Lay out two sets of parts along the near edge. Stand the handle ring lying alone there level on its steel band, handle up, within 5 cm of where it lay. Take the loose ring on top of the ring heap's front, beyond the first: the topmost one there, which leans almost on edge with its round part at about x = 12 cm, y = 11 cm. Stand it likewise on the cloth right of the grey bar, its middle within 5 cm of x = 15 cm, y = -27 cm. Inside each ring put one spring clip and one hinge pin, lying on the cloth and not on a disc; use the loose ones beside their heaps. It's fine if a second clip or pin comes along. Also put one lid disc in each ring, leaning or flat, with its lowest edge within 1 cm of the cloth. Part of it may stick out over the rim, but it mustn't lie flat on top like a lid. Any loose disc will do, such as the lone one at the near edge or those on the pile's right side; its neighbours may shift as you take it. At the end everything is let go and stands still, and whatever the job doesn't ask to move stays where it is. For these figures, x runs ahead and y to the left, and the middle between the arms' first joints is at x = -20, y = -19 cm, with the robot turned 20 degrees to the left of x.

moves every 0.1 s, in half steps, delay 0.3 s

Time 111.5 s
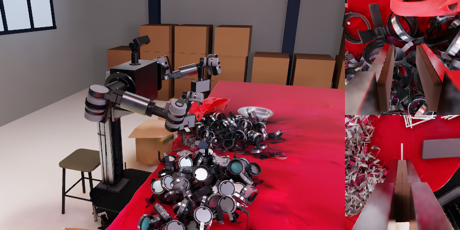C521 R519708682498600503413500450000e503643598 L549670752500600500576500565017e578603830

R495494521503486497500
R494496525504484494500
R494496525504486494500
R494494524502486495500
R496494525502484495500
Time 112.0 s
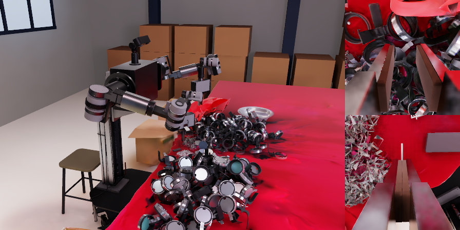C521 R518707685499600505417502444000e503643600 L549670752500600500576500565017e578603830

R497496527504484494500
R494496525504484494500
R496496525502484495500
R497496527502484495500
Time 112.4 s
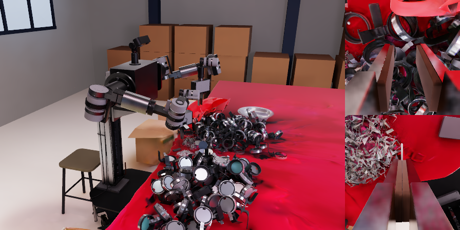C521 R517706691503600508424507435000e504642603 L549670752500600500576500565017e578603830

R499496528504484494500
R501498525504484494500
R501498525504484494500
R501498527504484494500
